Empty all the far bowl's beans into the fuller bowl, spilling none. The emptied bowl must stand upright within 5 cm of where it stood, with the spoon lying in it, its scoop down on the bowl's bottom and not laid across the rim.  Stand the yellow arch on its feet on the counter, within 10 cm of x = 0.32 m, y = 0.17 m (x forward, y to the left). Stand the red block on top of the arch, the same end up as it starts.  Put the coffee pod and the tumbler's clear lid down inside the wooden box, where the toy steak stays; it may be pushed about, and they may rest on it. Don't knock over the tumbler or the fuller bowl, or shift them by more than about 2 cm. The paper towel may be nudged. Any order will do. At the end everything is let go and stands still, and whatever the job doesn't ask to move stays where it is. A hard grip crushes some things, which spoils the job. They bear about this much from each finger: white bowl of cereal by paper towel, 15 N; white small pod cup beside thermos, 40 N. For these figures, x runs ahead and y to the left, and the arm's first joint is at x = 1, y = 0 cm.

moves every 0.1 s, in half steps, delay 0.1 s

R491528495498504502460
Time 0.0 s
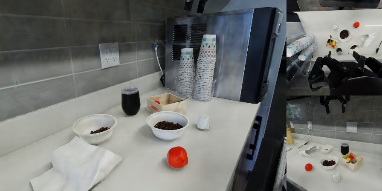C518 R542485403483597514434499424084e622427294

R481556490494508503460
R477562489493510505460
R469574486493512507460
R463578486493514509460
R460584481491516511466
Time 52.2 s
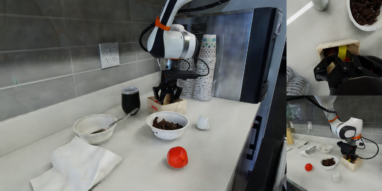C518 R523578432489599493406488469040e565434358

R496504502506502499500
R498504500
R502504498
R506502499
R506500501
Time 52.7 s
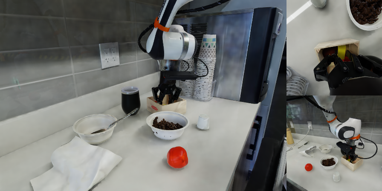C518 R522579432489599496406489468040e565434358

R504500500
hold
hold
hold
hold
R500498500500500500460
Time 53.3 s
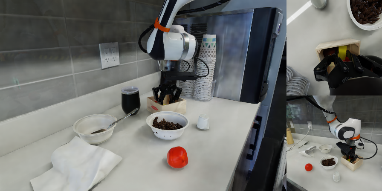C518 R523579433490599496405489469040e564434357

R500498500500500500460
R500498500500500500463
R500498500500500500470
R500498500500500500470
R500498500500500500470
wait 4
R502480498
R503460494
R503418494
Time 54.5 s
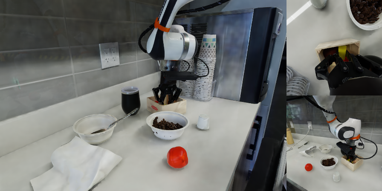C518 R523578433490599497405489470030e565433356

R505382493
R498368466498490498490
R491366443498482498490
R484402414498476498490
R484440397498472496490
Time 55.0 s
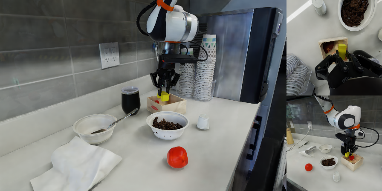C518 R520560431489599497407489466030e571427348

R485468389496470496490
R494486415496476496490
R493488419498474496490
R491486418498470496490
R486482410500466496490
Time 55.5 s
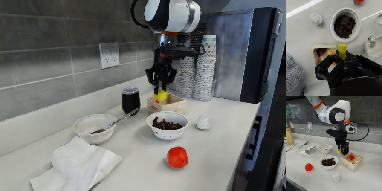C518 R515554415490599495413489453030e577422338

R490482426500472496490
R491478424500470498490
R491478422500468498490
R488478412500464498490
R492480429500470496490
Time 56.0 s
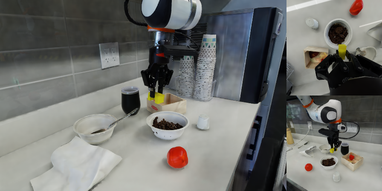C518 R510552401491599494421489440030e581420332

R491482424500470496490
R491484422500468496490
R488484414500464498490
R494486433500470498490
R494500433500470498490
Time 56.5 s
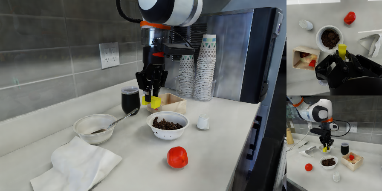C518 R505551386492599493431489428030e584419326

R492514431498470498490
R487526422498466498490
R487524438500472498490
R481530439500474500490
R477538439500474502490
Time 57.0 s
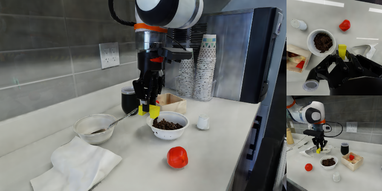C518 R503554372495600491443490419030e584419324

R474546432500470502490
R476540447498476502490
R476550449498476502490
R476558451498476504490
R477558453498478504490
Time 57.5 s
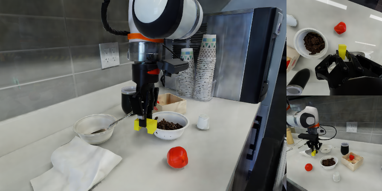C518 R499560361497600491454490412030e581419324

R482566466498482502490
R484564478498488502490
R487560490498490502490
R489548495498492502490
R490542497498492502490
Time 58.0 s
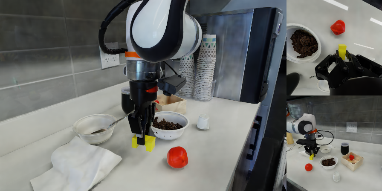C518 R498571355497600491460490409030e573421327

R488534499498494502490
R488530499498494502490
R486528498498494502490
R486526498498494502490
R486526498498494502490
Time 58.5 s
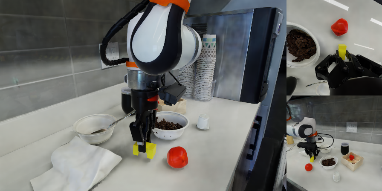C518 R498576355497600491460490409030e568423329

R484526498498494502490
R484520498498494502490
R484516500
R484510500
R484508500
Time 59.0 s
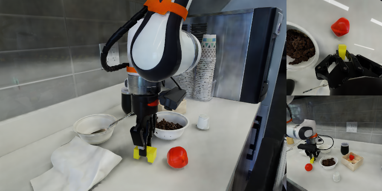C518 R499579355497600491461490409030e565424331

R484506500
R484506500
R486506500
R492506501
R496504502
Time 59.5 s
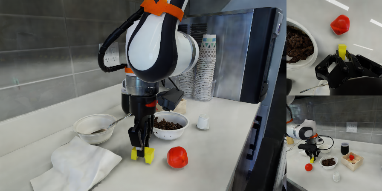C518 R497579355497599490463489408030e564424331

hold
hold
R504498502
R504498502
R504498500
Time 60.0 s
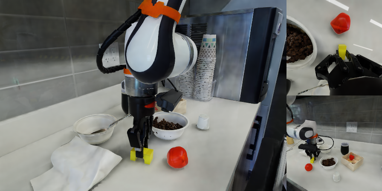C518 R496580355497599489463489408030e563425332

hold
hold
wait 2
R502498500500500500516
R502498500500500500516
R502498500500500500516
